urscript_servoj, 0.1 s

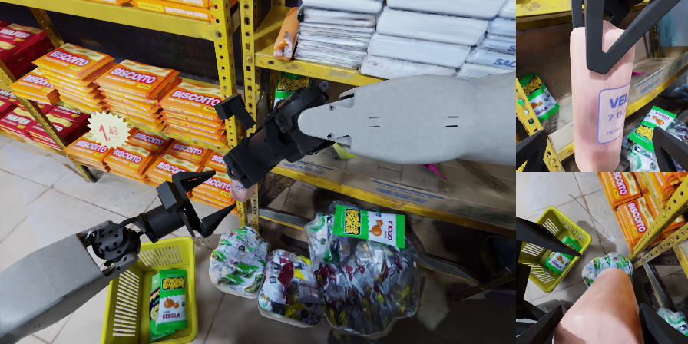R joints -94 -37 96 122 -130 -37 -47, 472 89 795, 33 45 -83, 75 -66 -6, 60. L joints -4 69 -28 -125 42 -16 12, 447 136 738, 53 -85 4, -83 -52 -21, 83. Torso joints -593. Base. Camera 164 59 1182, 60 0 -80, 0 -100 0
servoj([-1.6321, -0.6416, 1.6835, 2.1300, -2.2650, -0.6424, -0.8148]) # right
rq_move(86) # right
servoj([-0.0685, 1.2051, -0.4841, -2.1803, 0.7394, -0.2839, 0.2055]) # left
rq_move(19) # left
set_torso([-0.593])
set_base([0.000, 0.000, 0.0000])

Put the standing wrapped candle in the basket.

rq_move(109) # right
servoj([-0.0451, 1.1713, -0.4942, -2.1718, 0.6993, -0.2802, 0.2055]) # left
rq_move(17) # left
